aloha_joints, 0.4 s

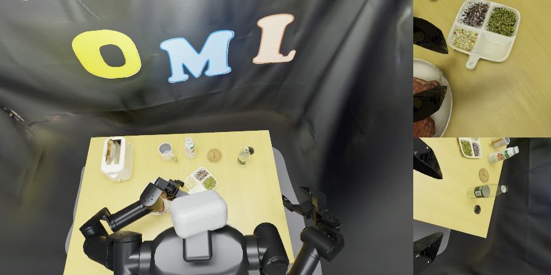R joints 31 -7 -60 -140 -2 44 79, 270 -442 247, 77 31 -56, 37 -93 -1, 92. L joints -24 49 -58 -125 -46 30 -78, 342 123 70, 13 -17 -98, -82 54 -20, 60. Camera -26 -30 1389, 47 -2 -88, -5 -100 -1
[-0.414, 0.849, -1.004, -2.177, -0.802, 0.525, -1.356, 0.65, 0.536, -0.118, -1.053, -2.442, -0.033, 0.765, 1.370, 1.00]

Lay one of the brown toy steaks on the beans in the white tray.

[-0.612, 0.948, -1.168, -2.159, -0.681, 0.692, -1.470, 0.65, 0.536, -0.118, -1.053, -2.442, -0.033, 0.765, 1.370, 1.00]
